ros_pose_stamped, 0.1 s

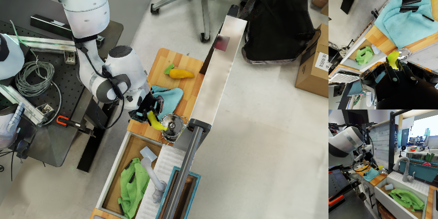R 574 15 98, 39 -29 -87, 62 78 2, 25. Camera 704 -201 1215, -9 23 -97, 93 38 0
pose: {position: {x: 0.5735, y: 0.0151, z: 0.0980}, orientation: {x: 0.320, y: 0.914, z: -0.074, w: 0.239}}
gripper: {position: 0.0250}

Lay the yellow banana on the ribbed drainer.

pose: {position: {x: 0.5782, y: -0.0228, z: 0.0831}, orientation: {x: 0.255, y: 0.935, z: -0.057, w: 0.238}}
gripper: {position: 0.0000}
